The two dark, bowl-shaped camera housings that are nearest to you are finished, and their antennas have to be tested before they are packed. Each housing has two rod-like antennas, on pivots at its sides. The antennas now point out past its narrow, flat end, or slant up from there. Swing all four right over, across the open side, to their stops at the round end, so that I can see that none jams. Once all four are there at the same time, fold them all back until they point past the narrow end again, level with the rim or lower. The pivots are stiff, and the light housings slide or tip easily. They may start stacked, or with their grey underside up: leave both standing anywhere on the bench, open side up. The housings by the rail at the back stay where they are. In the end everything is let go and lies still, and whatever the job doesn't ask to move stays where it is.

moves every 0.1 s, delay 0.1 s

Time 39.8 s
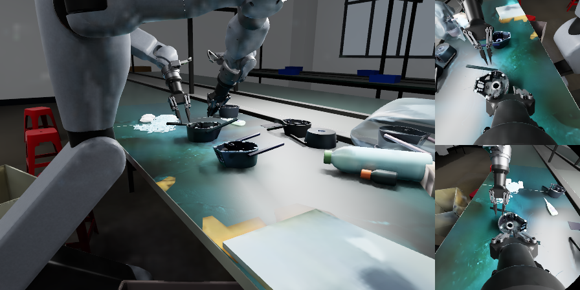C516 R491558554466576555581493558011e519467429 L464567563529584454409509460032e362460600

R538515498504510506492
R532524498504510506500
R524532499504510506500
R522537498503510506500
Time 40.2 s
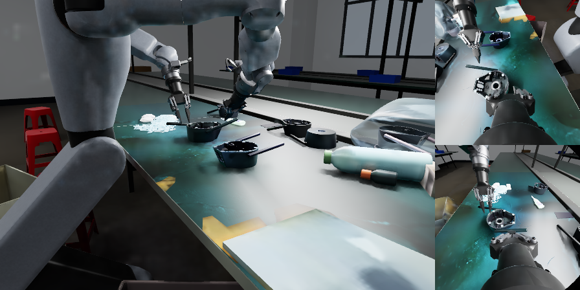C516 R505564553469569565589497546000e519473424 L464567563528584454409509460032e362460600

R512524499502505504500
R505509499
hold
hold
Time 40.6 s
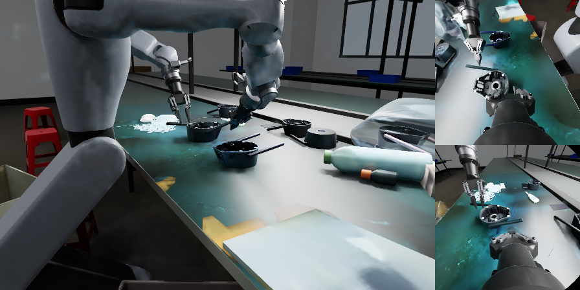C516 R510572553470567568591500540000e519480423 L464567563528584454409509460032e363460600

hold
R498512504 L506510493
R497525506 L511521486
R497521504 L509525484
R499509501e501493509 L508523487
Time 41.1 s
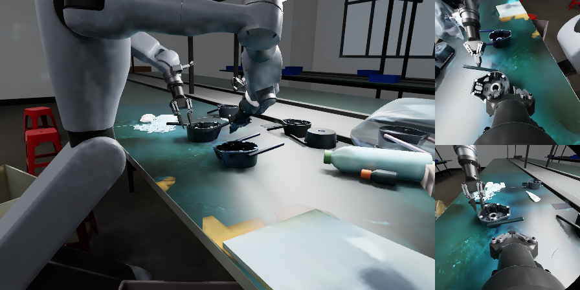C516 R509576554470566569591500541000e519482425 L466573560529584455409509460032e368460601

Re501489506 L505512493499501500469
L502503498500501500469
L502499502500500500479
L502499501500500500494
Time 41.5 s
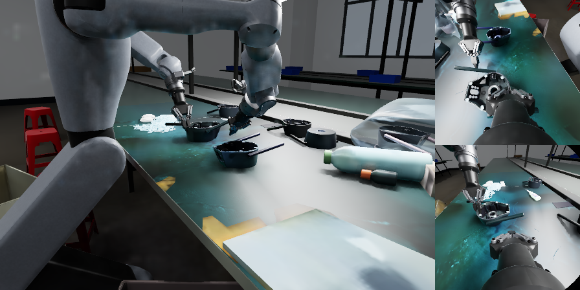C516 R509578554470566569591500541000e519481427 L467578557528584454409509460007e373460602

L502499501500500500494
L502499500500500500494
R495500511 L502499500
R490499522
R489493520
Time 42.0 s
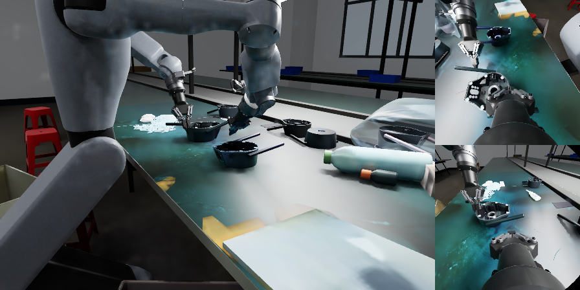C516 R509578556470566569592500540000e519481428 L468578557528584454409509460007e374460602

R494487511e500487510
R495474502e502477499
R489465497
R480461491
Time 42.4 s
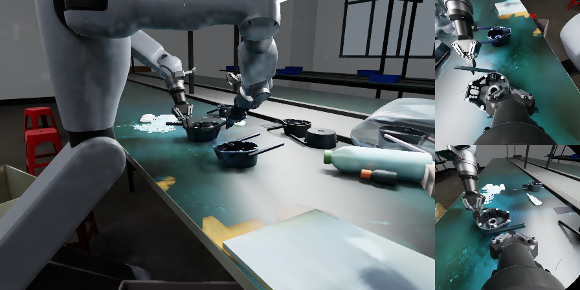C516 R505571561470567568592500540000e519476432 L468577557528584454409509460007e374460602

R471460490
R460467487
R455475484
R450488481
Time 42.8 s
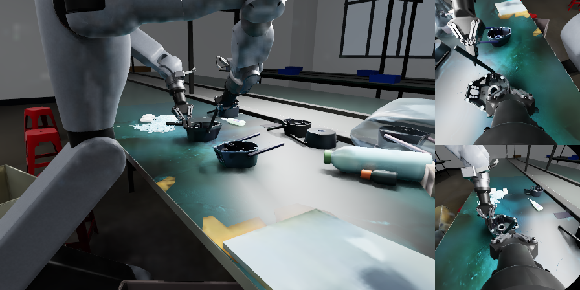C516 R495558556471567569592499539000e519469424 L468577557528584454409509460007e374460602

R449497481
R450510481
R454520480
R463529482
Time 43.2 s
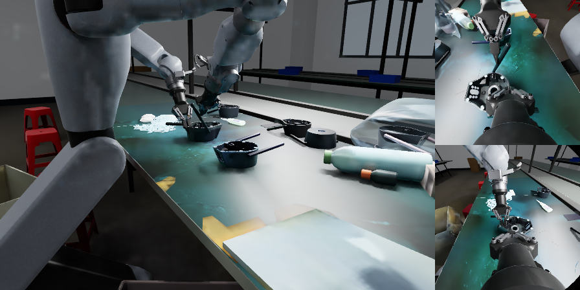C516 R478559550471566569592498540000e519469419 L468577557528584454409509460007e374460602

R471531486
R481528490
R485524493
R492514496
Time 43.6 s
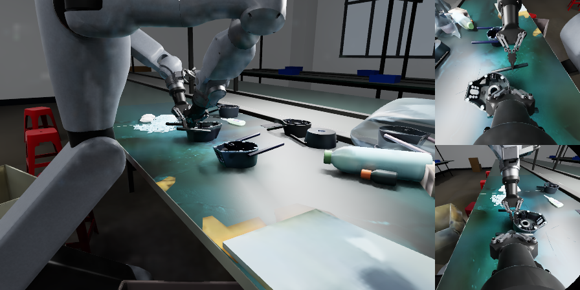C516 R469569546470565570592499540000e519475419 L468577557528584454409508460007e374460602

R496511494
R504492480
R510474466
R508480475 L501500503
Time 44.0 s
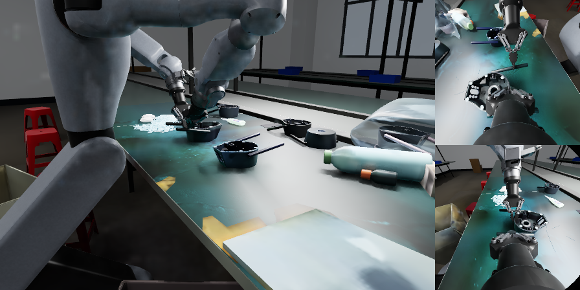C516 R469567542470566569591499540000e519475417 L468577556528584454408508461007e374460602

R500491493 L500500502
R496500498
R498500498
R498500498
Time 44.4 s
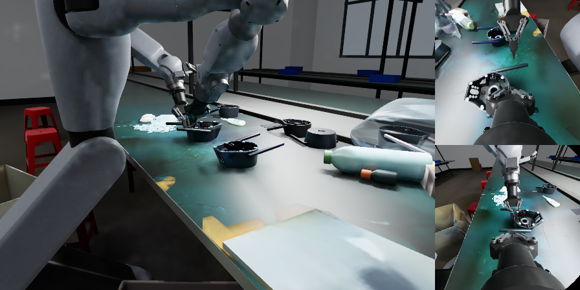C516 R471563538470566569592499540000e518471411 L468577557528584454409509460007e374460602

R498500499
hold
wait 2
R501511496
R503521493
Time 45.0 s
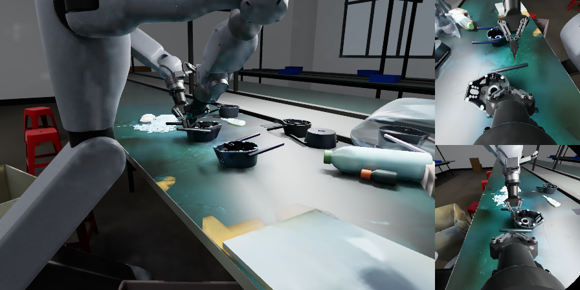C516 R470564538470566569591500541000e518471411 L468577557528584454409509460007e374460602

R505527492
R505525493
R503515496
R502506499
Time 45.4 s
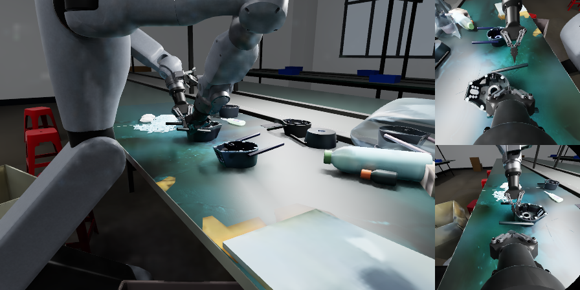C516 R471573535469566568591500541000e518475411 L468577557528584454409509460007e374460602

R502500501
R502499501
R502499501
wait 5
R497511506
R495523511500499500500
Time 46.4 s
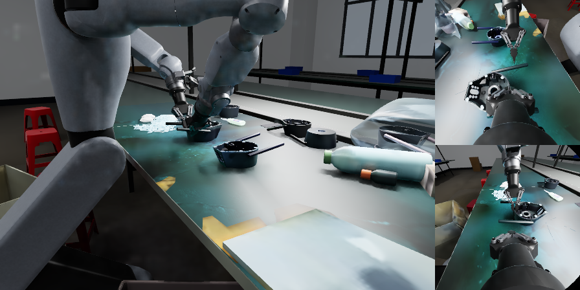C516 R472574535470566569591500540000e518476412 L468577557528584454409509460007e374460602

R490521516
R491513519e502502532
R490501518e502493528
R493495513
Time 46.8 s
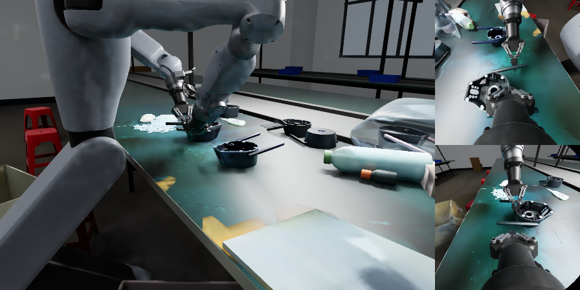C516 R468579542469566569591500541000e519478420 L468577557528584454409509460007e374460602

R497482507
R500470504
R507459506
R513454509
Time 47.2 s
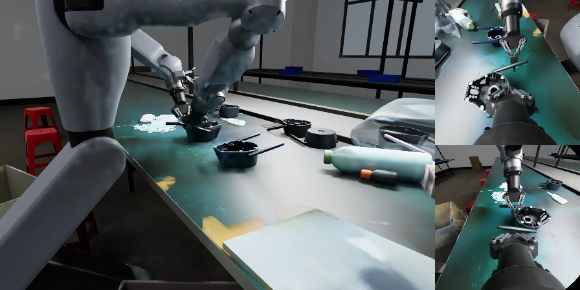C516 R469572544469567568591500541000e519473422 L468577557528584454409509460007e374460602

R524458514
R530464518
R541477521
R545486523
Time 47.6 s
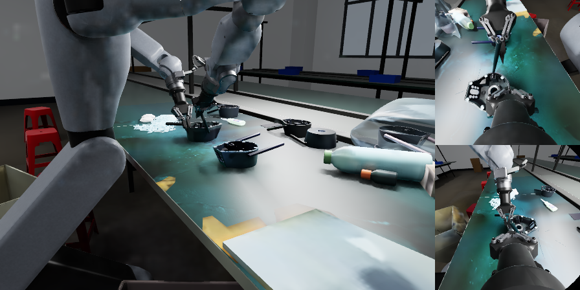C516 R478557549468566568591501542000e519465421 L468577557528584454409509460007e374460602

R546500523
R546509523
R541523520
R538533517
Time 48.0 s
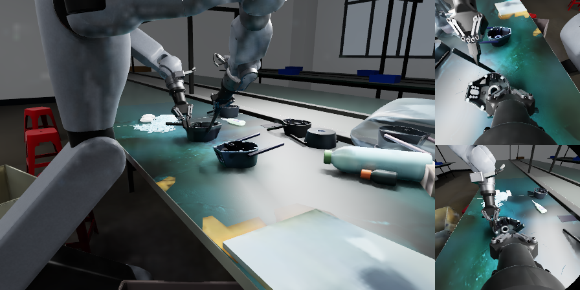C516 R495557558468566568591500542000e519466427 L468577557528584454409509460007e374460602

R527540510
R520540506
R510535502
R505529500
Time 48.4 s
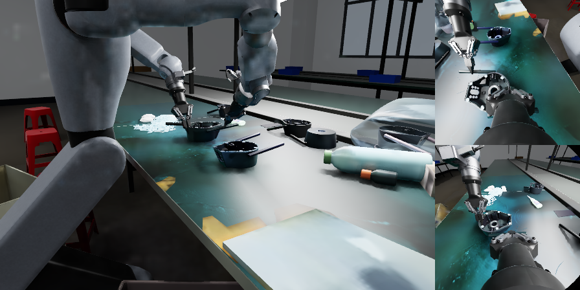C516 R504571562469566569591500542000e519473433 L468577557528584454409509460007e374460602

R508500486
R513473472
R512474480
R500492494
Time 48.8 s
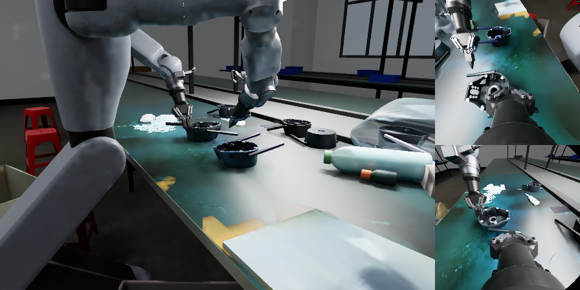C516 R509569556470566569591499541000e519472430 L468577557528584454409509460007e374460602

R493502499
R496502499
R496502499
R497502500
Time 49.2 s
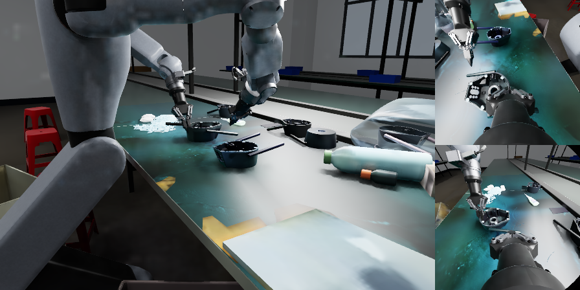C516 R509568555469566569591500541000e519471428 L468577557528584454409509460007e374460602

hold
hold
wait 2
R483497497497494496514 L501500500500500500522
R466494495495488493509 L501500500500500500522
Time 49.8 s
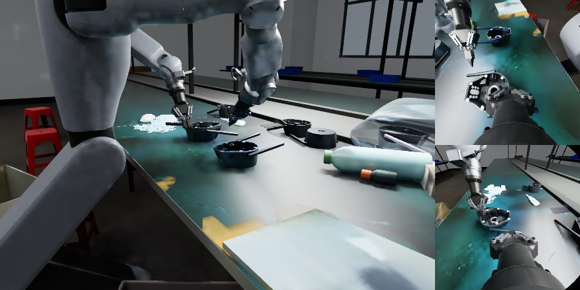C516 R507568555469567567591499542001e519470429 L468577557528584454409509460008e373460602

R449487496494484491517 L496487508500500500521
R444488493492482490510 L491474515500500500508
R443487493493482490517 L487466521498499499496
R448488493494483490511 L484466522496499499500
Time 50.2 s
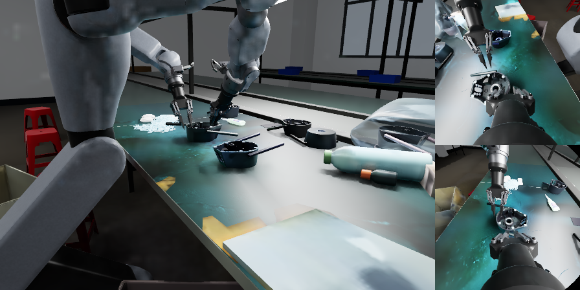C516 R488565553465578553579494561019e518461436 L465570561528584453409508461029e367460601

R462493495495488492511 L484474523494499499487
R473496498497491495506e497496513 L486480523493499499490
R484505503499495498500e500511508 L487493520492499499488
R486512508 L488502519493499499493
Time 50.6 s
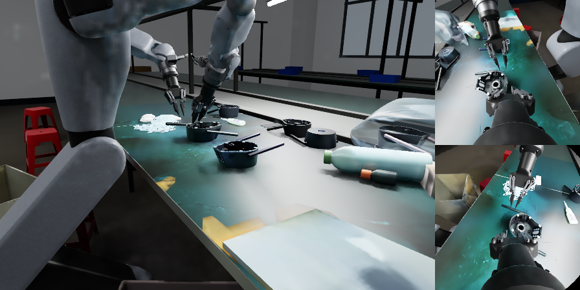C516 R475563551466584542568491573031e515454443 L460561567529579447409506460018e356462598

R493510506 L485519518492499500493
R500502503 L484530518491499500500
R503498502 L482537519491499501491
R502498502 L484537519492499501494
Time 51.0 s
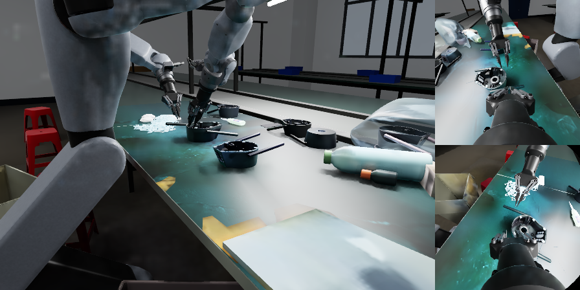C516 R471566552465584541566491574031e515458445 L455565574531571437409504459007e357464599

R502498502e502506497 L489525513496499502500
R502498502e502506497 L493512507
L499501501
hold
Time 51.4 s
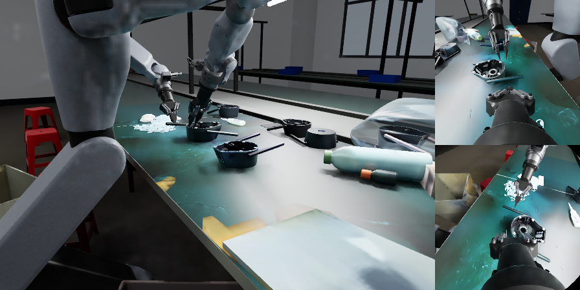C516 R472566553465584542567491574031e516459445 L452574579532567433409501458000e364465601

hold
hold
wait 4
R497509504 L500508497
R494517508 L501516493
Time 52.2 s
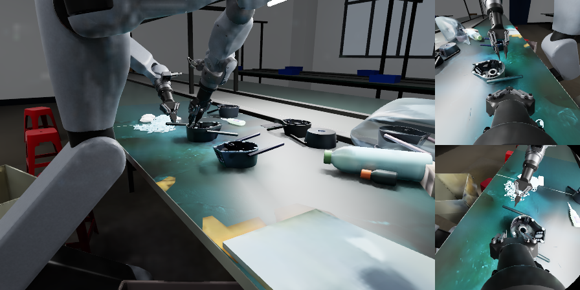C516 R472566553465584542567491574031e516460445 L452574578531567432409500458000e365465601

R491521510 L500519492
R492521510 L500517494
R493520509e499522510 L500510497
R493520508e499524508 L500504499e497505500
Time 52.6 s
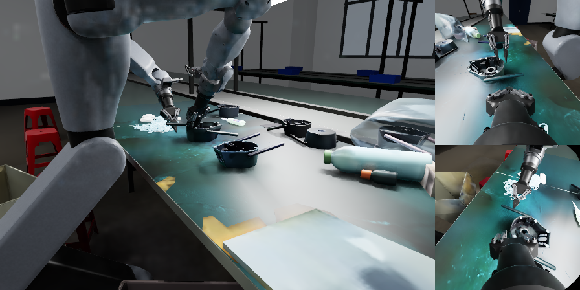C516 R469574557465584542567491574031e515465450 L452580576531567432409500458000e368467602

R495511506500500500469 L500501501e494505499
R497503503500500500469
R499500501500500500480
R499500500500500500491
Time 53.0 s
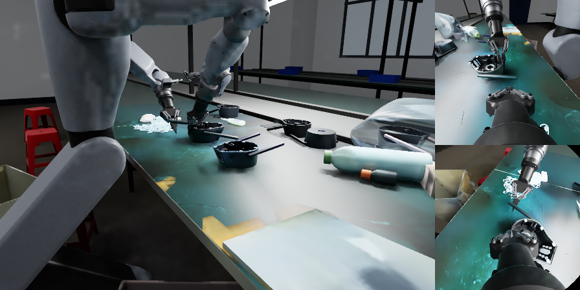C516 R468577558466584542567491574010e515470451 L452581575531567432409500458000e368468602

R498500500500500500491
R498500500500500500491
L506499489
L511498477
L509489477
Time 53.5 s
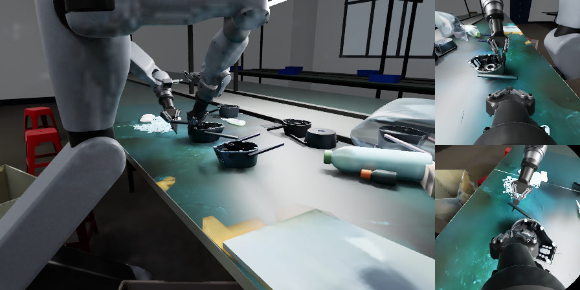C516 R468577558466584542567491574010e515470452 L453581574531567433409500458000e367468602

L505481485
L507467496
Re501507497 L511455500
Re501507497 L524451507
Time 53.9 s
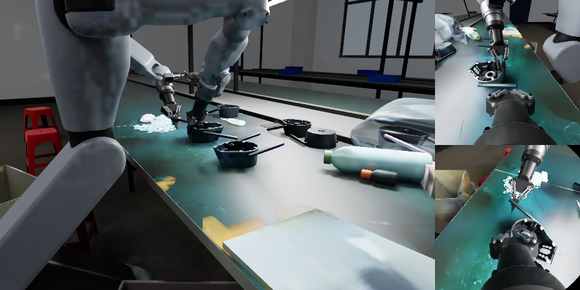C516 R468577558466584542567491574010e515470452 L455573569530567433409499458000e365466601

L532455512
L540468518
L546477521
L547494523
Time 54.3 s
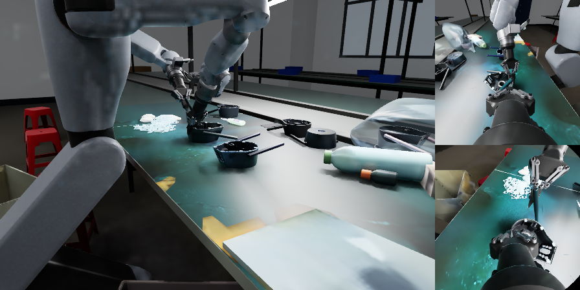C516 R467577559465584542567491574010e515472451 L468557574531566432409500458000e370462601

L547506524
L542522523
L538531521
L527540516e541529496
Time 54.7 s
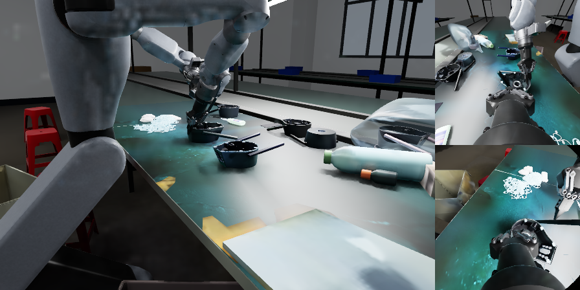C516 R467577559465584542567491574010e515472451 L486560582531566432409501459000e391464602

L518542512
L509536507
L505529503
L496498515
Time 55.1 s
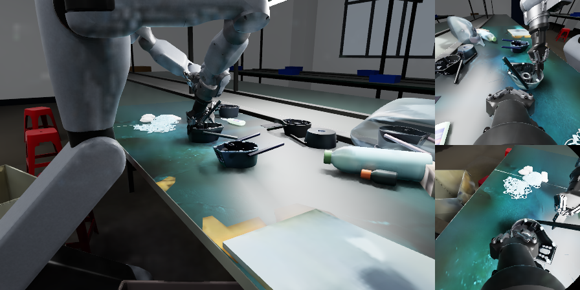C516 R468577558465584542567491574010e515472451 L493575586531567432409500458000e403473600

L489471527
L495472524
L501489509
L500500497
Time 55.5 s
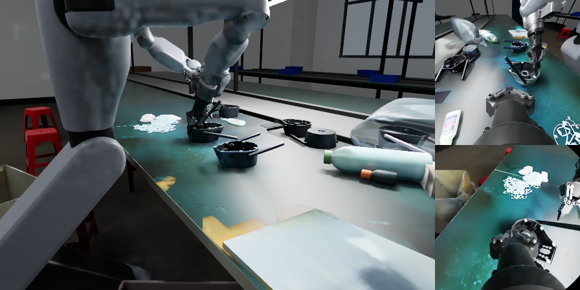C516 R468577558465584542567491574010e515472451 L490569594532567433409501458000e402473600

L500500497
L500500497
L500500498
hold
hold
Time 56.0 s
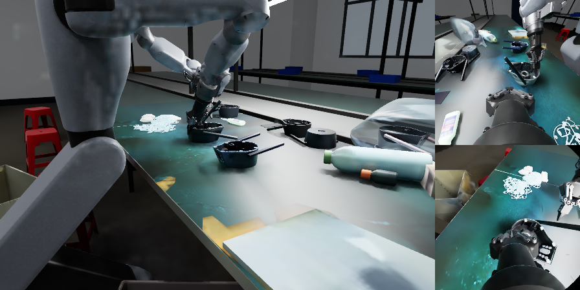C516 R468577558465584542567491574010e515472451 L490569593531567433409500458000e402473600

R501500500500500500519
R501500500500500500519
R500500500500500500516
R498500500500500500505
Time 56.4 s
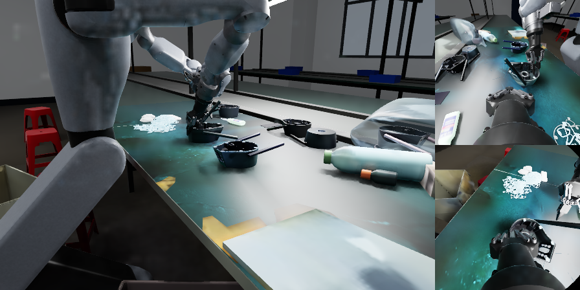C516 R468577559466584542567491574025e515472451 L490569593531567432409500458000e402473600

hold
R498500500
hold
R505485493 L507497483
R511470486 L515494466
R513468488500500500505 L520491449499500499500
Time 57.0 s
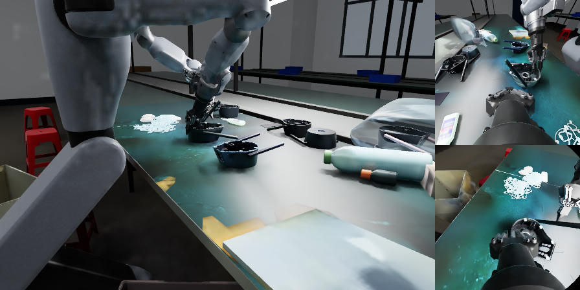C516 R469574556465584541567491574028e516470449 L492569590532567433410500457000e402471600

R507475492500500500505 L521491444
R507486492500501501500 L521494440
R510492491500502501500 L522497440
R521497479499504501500 L522503439
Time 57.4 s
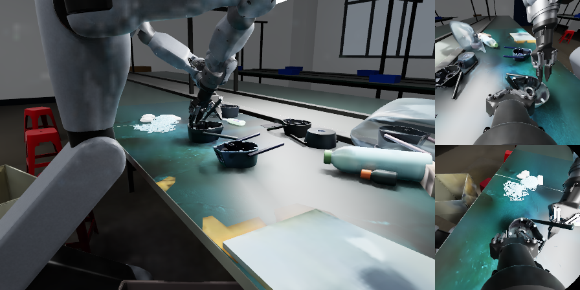C516 R473566553465584542568491573032e517464441 L502566569533566433410501456000e403467600

R530498469498505502500 L523507440500500500500
R542500459498507502500 L524510441e522509493
R545500454498508502500 L522511441e524512492
R547501451497508503500 L523511442
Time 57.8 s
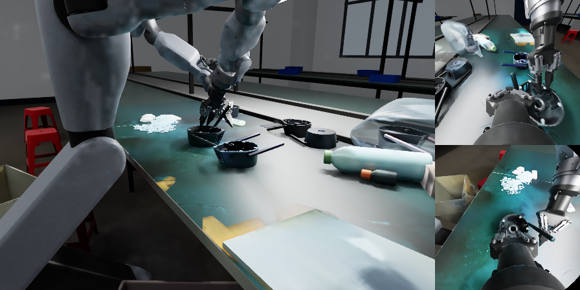C516 R486565540466584543574495568032e518462428 L512569546534567434411501455000e412468597

R547500452497508503500 L524511442
R550499453498509503500 L520510450
R550499452498509502500 L516509459
R551499452497509502500 L508505479
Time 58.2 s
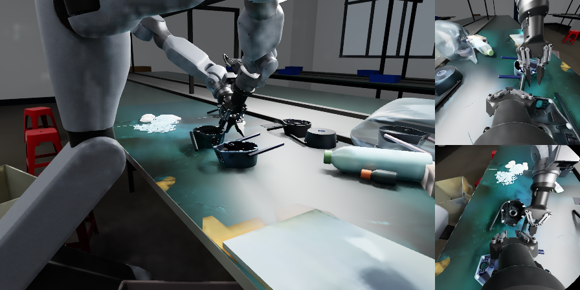C516 R504565520467584544581501559032e517460409 L522573525533567433410501456000e422471592

R551497453498508502500 L502502492
R550497455498508502500 L501500502
R548498455498509502500 L501500502
R538499466498507502500 L501500502
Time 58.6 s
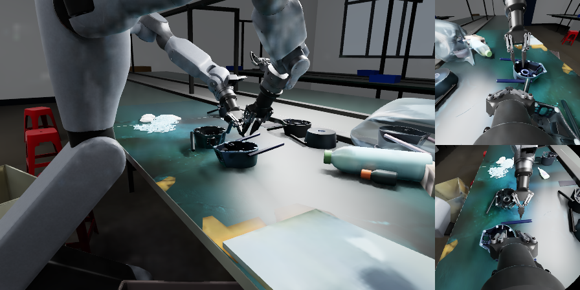C516 R523564501469584544586506550032e514460396 L523574521533566433410500457000e425472591

R528500475498505501500 L501500502
R513507492e500508497
R503515501e502511502
R498512504
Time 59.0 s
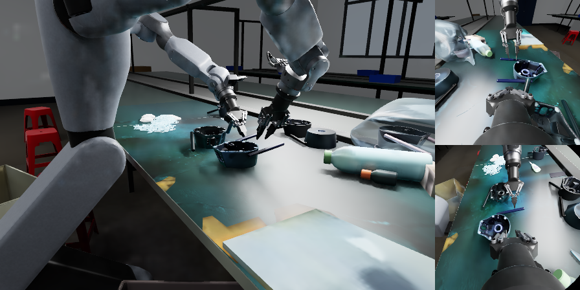C516 R532566493470584544589508545032e512461392 L523574521533566433410501456000e425472591

R500503502
R502499501
R502499501
R502499501
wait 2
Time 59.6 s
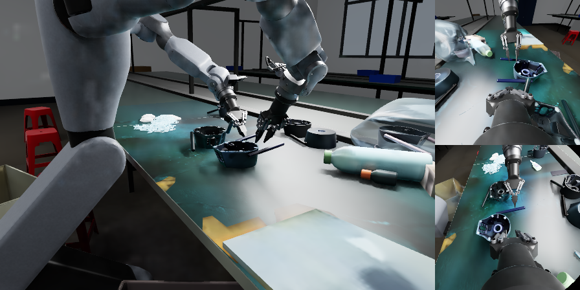C516 R531568494470584544589508545032e513463393 L523574521533566433410501456000e425473591

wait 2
R495507506 L499510499
R490514513 L499520498500499500500
R486519513 L496525496
R487519511 L495525495
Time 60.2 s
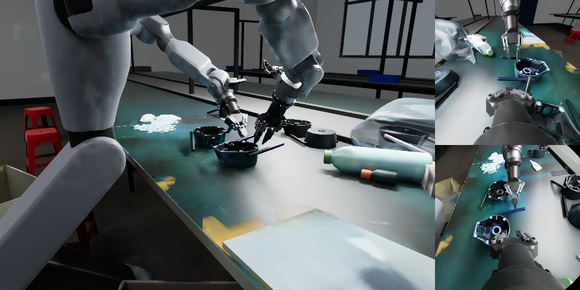C516 R530571497471584545589508544032e514464395 L524578521534566433411501455000e426475590

R490518509 L496516497
R491517508 L496507498
R496510504500500501468 L498502499e504495498
R499504500500500501468 L498502499e504494498
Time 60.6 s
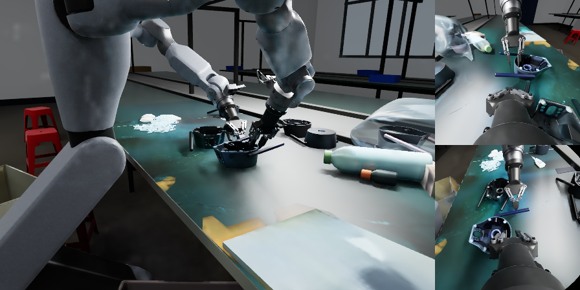C516 R526578501470584545589508545027e515467399 L523582520534566433411501455000e427477590

R501501499500500500479 L498502499
R499501500500500500494 L498501499
R499500500500500500494 L499501499
R499500499500500500494
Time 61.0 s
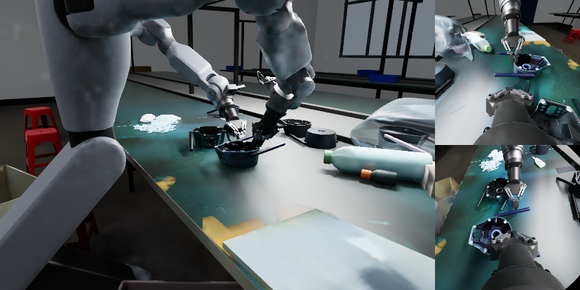C516 R526578501470584545589508545007e516467399 L523583520534566433411501455000e428476589

R499500499 L504500488
L510500477
L510493479
L508486488
L505472496
